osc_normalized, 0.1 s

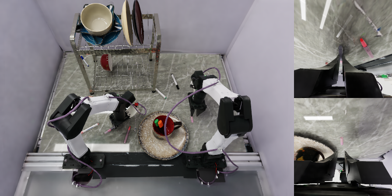R 243 -271 70, -2 0 -100, 1 -100 0, 27. L 190 161 13, -2 0 -100, -82 -57 1, 10. Camera -184 8 956, 51 -2 -86, -1 -100 2

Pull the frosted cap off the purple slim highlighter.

[-0.002, 0.056, 0.077, 0.105, -0.083, -0.076, 0.19, -0.009, -0.018, 0.096, -0.080, -0.040, -0.087, 1.00]
